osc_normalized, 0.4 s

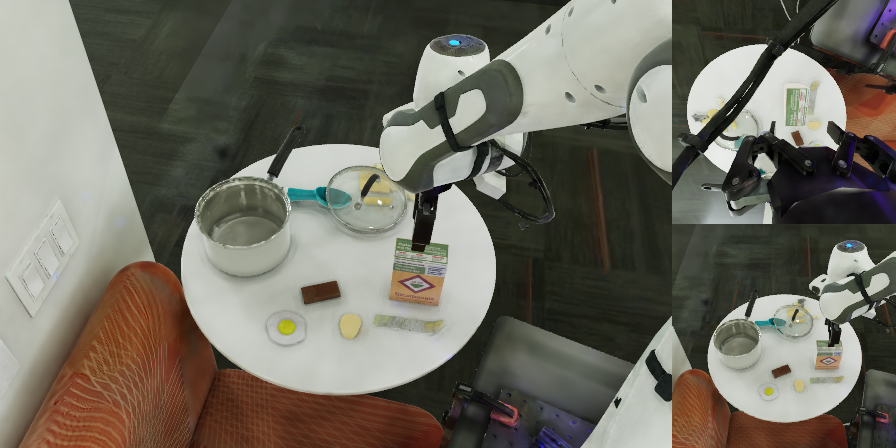R 358 -292 178, 2 2 -100, -29 96 2, 88. Camera 186 381 970, 29 -59 -75, -90 -44 0

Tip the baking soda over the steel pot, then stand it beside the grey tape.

[0.001, 0.002, 0.001, -0.003, 0.003, -0.003, -0.99]
